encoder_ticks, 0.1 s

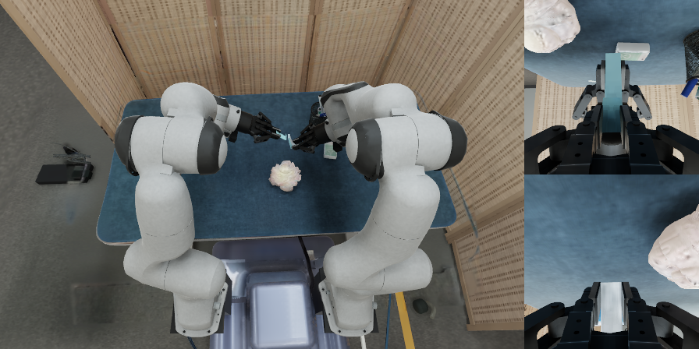R joints -2 19 3 -130 70 129 -4, 519 -101 112, 7 74 -67, -100 10 0, 18. L joints -15 22 9 -121 -78 109 -84, 525 -15 179, -8 -90 -43, 100 -8 0, 16. Camera -148 20 1126, 46 1 -89, 0 -100 -2
2029,2262,2082,565,2841,3519,1998,18,1873,2301,2148,668,1159,3286,1090,16

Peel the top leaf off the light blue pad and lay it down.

2029,2262,2082,565,2841,3519,1998,0,1891,2326,2144,685,1144,3243,1107,16
